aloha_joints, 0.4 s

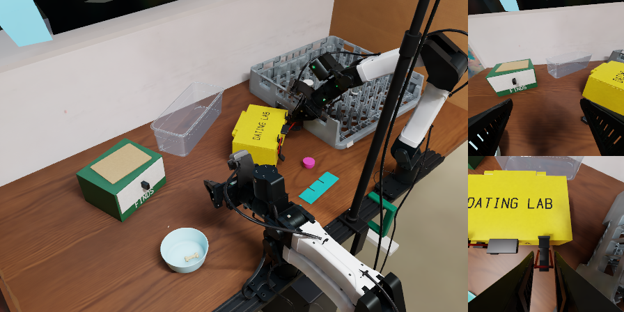R joints 13 83 47 -16 -15 -18, 350 -136 115, 53 36 -76, 57 -82 0, 27. L joints -3 1 0 -9 -1 1, 242 245 159, 99 -1 -16, -2 -100 -6, 96. Camera -356 698 881, 58 -48 -66, -63 -77 0
[-0.052, 0.024, 0.003, -0.158, -0.022, 0.023, 0.99, 0.229, 1.442, 0.812, -0.273, -0.255, -0.319, 0.27]

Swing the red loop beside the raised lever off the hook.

[-0.052, 0.024, 0.003, -0.158, -0.022, 0.023, 0.99, 0.207, 1.376, 0.720, -0.150, -0.300, -0.311, 0.26]
